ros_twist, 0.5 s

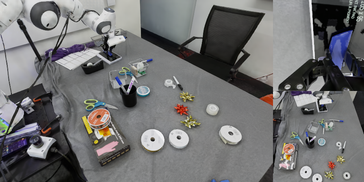R 703 341 37, -3 30 -95, -100 -5 2, 32. Camera 264 -721 618, 40 62 -67, 82 -57 -5

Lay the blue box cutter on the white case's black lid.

twist: {linear: {x: 0.001, y: 0.000, z: 0.001}, angular: {x: 0.00, y: 0.00, z: 0.00}}
gripper: {position: 0.000}
